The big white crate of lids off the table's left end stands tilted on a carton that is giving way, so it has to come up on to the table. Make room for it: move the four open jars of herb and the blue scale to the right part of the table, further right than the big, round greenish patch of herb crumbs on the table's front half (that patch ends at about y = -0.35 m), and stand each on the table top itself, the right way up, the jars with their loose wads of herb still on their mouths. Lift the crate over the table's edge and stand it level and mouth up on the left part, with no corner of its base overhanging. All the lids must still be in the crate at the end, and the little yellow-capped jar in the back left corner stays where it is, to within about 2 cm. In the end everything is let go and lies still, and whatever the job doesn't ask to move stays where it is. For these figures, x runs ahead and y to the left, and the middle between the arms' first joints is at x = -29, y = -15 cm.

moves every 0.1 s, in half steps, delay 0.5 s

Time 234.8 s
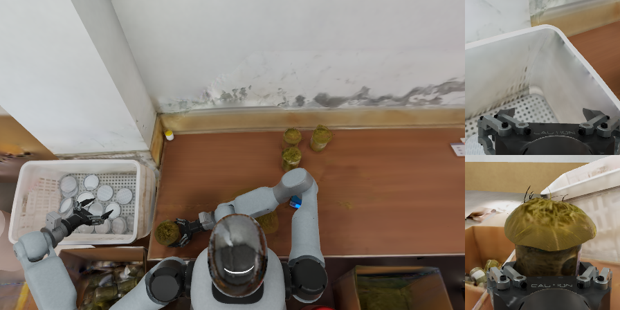C559 R420806328409536477477504597084e566736358 L360767354538556573587506451101e383749228

R500442502
R498460502
R500484502
hold
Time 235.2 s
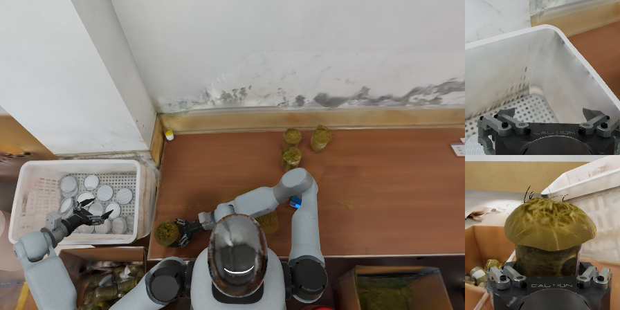C559 R420806327410536477477504597084e566735359 L360767354538556573587506451101e383749228

hold
R531498503500504500490 L483494521513504506500
R560498506500508500490 L469486542526506512500
R547500502 L475492531517504507500
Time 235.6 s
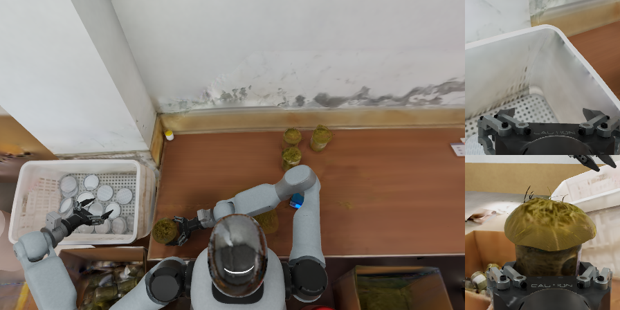C559 R420798328410536477477504597084e568731359 L360767354538556573587506451101e383749229

R546498496498504500490 L480494524513502506500e489484506
R561496502500506502490 L477490530518504509500e487482508
R574500505500508500490 L473494531520506509500
R571498502500508500490 L471492533520506509500
R573498501500510500490 L467490534520504509500
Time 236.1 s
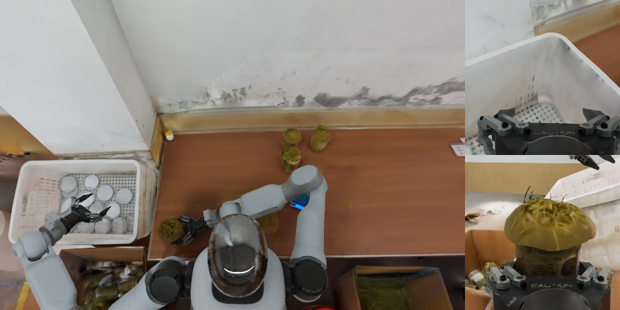C559 R426798329409536480480504598084e574730358 L357766358537550578585516449101e382751231

R573498500498510500490 L469488534520504509500
R571498500498508500490e558474470 L469490534520504509500e486494523
R571498502500508502490e557472468 L469490534522504508500e484490525
R572498504500508500490 L469492532520504509500
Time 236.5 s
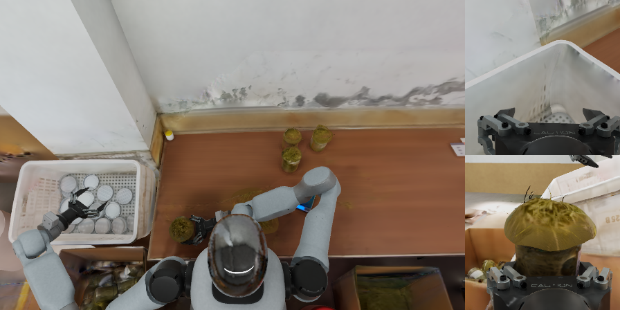C559 R440798330408536486486503599084e587727354 L352763365538541583581530449101e379750235

R573500501500508500490 L467492530513504506500
R571496502500508500490 L467488532507504505500
R571498502498510500490 L469486532505504505500
R571496502500508500490 L469488530503504504500
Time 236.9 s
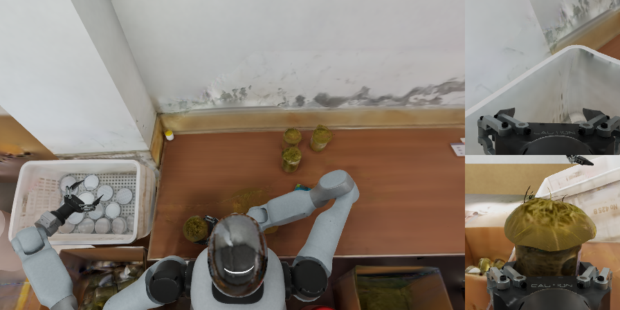C559 R455798331407536492492503600084e601723347 L346760372539530587576543452101e376750240

R573498501500508500490 L467488530501504504500
R572498504500510502490e566494422 L467488530501504504500
R572498504498510500490e562498414 L466486528501504504500
R572498504498510500490 L464488527501504504500
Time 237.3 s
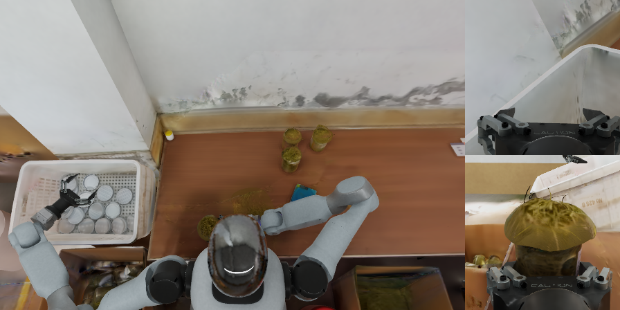C559 R470798332407536498499504600084e613719337 L341757378541525588572551453101e372746248

R570498506500508500490 L464486529501504504500
R570498504500508500490 L462488527501504504500
R572498506502510502490 L462486525501504506500
R570498506500510502490 L459488521499502506500
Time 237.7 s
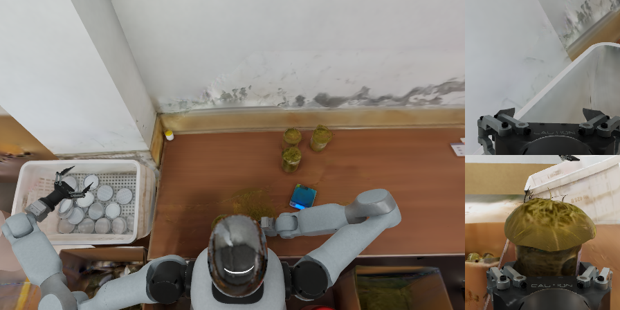C559 R483798333407536503504504600084e624717324 L336754384543524587569553451101e368741257

R572500508500510500490 L466492516493502509500
R573498510502510500490 L471502509488502514500
R573498510500510500490 L477496508490502514500
R573500510500510500490 L483496505487502517500
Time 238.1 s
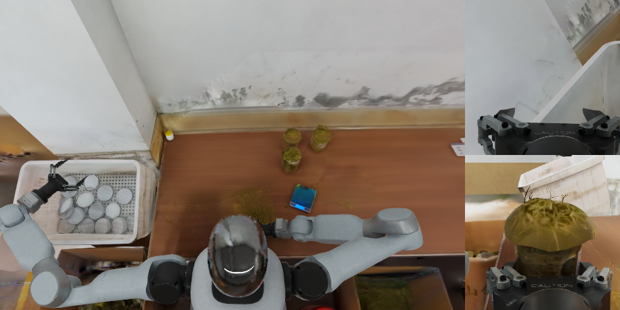C559 R500798333407536509511503599084e635716303 L329749391547523585565556449101e364727271

R573500512502510500490 L490496504485504519500
R573500512500512500490 L494494503487504518500
R573498514502512500490 L494496501485504519500e501492504
R575500511502510500490 L496494503485504519500e501492504
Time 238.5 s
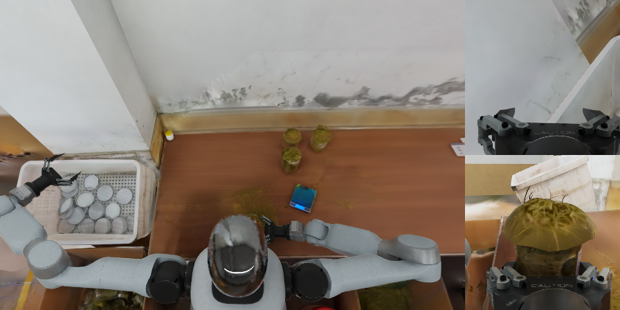C559 R514798334408536514517504598084e640718280 L325747394547530583560558445101e364713283

R575500509500510500490e482508434 L497484507489504518500
R575500511500510500490 L499490504487504518460
R577502509502510500490 L499494504487504518460
R577502509502510500490 L499494504487504518465
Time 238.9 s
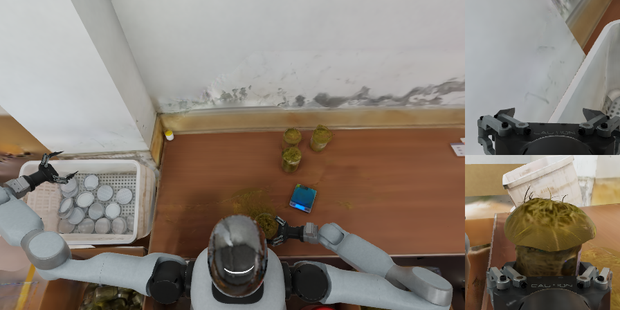C559 R529798335409536521523504597084e639722258 L323748395544547577550559436101e365708287

R574502507500510500490 L498494502485504519484
R575502509500510500490 L500494502485504519494
R575504509500510500490 L500494502485504519500
R568512506500510498490 L500494502485504519500
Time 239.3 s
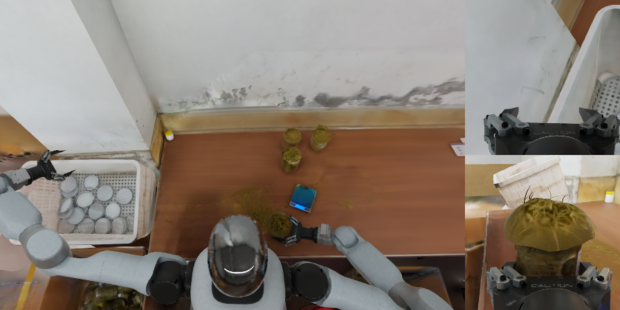C559 R544798337410536526529504596084e636725245 L323746396539559571540559430072e366705289

R558518504500506498490 L500494500487504517500
R545516504500504500490 L500496500488502514500
R531512503 L500498500492502512500
R516514501 L502496502490504514500
